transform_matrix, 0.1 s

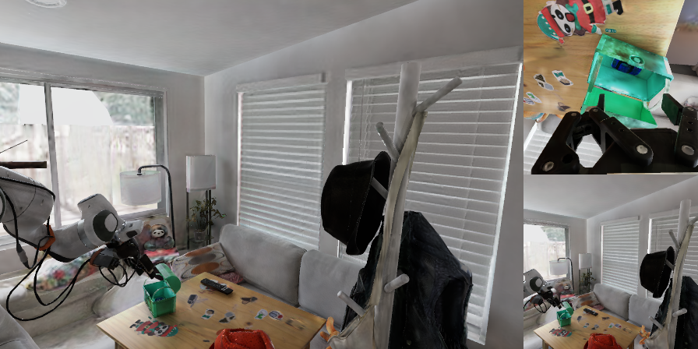R 420 277 134, 49 -9 -87, -10 98 -15, 76. Camera -58 -730 650, 72 68 -14, 69 -72 3
matrix: -0.864 -0.101 0.493 0.420 -0.164 0.983 -0.086 0.277 -0.476 -0.155 -0.866 0.134; gripper: 0.076

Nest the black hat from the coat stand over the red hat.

matrix: -0.820 -0.314 0.478 0.424 -0.395 0.916 -0.075 0.280 -0.415 -0.250 -0.875 0.155
